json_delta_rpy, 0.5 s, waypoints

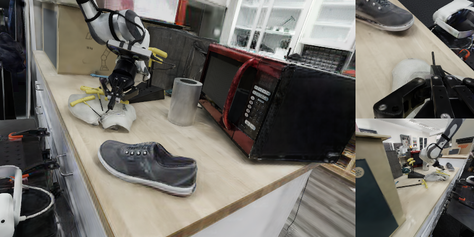R 375 -77 70, -53 -62 -57, -80 59 10, 3. Camera 144 -657 307, 61 70 -38, 79 -59 18

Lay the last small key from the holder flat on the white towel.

{"arm": {"position": {"x": -2.4, "y": 0.3, "z": 0.1}, "rotation": {"roll": 0.2, "pitch": 0.4, "yaw": 0.0}, "grip": 0.00}}
